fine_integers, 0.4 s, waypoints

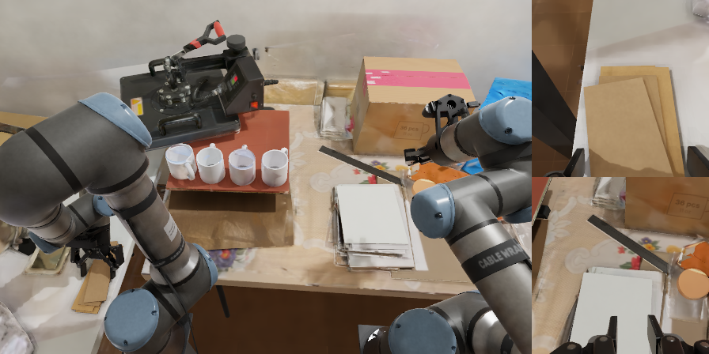R 374 -326 349, 49 8 -87, 17 -99 1, 29. L 170 532 -13, -64 0 -77, 1 100 -1, 87. Camera -202 1 968, 63 5 -78, 7 -100 0
37377,-32560,34858,-29870,-2547,-8034,2907,16969,53210,-1274,-200,-24455,11,8729

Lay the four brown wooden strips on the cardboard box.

37369,-32559,34850,-29872,-2548,-8027,2926,16960,53203,-1837,-192,-24449,7,8734
